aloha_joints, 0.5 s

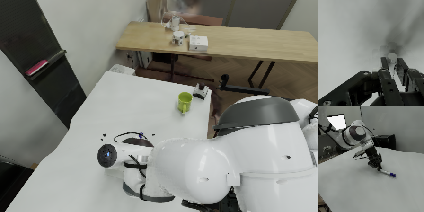R joints 48 54 -38 -112 10 150 102, 587 26 33, 2 -43 -90, 100 2 2, 15. Camera 373 317 830, 17 -60 -78, -96 -27 0
[0.840, 0.937, -0.656, -1.947, 0.177, 2.615, 1.777, 0.18]

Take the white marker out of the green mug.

[0.809, 0.959, -0.631, -1.913, 0.198, 2.594, 1.768, 0.00]
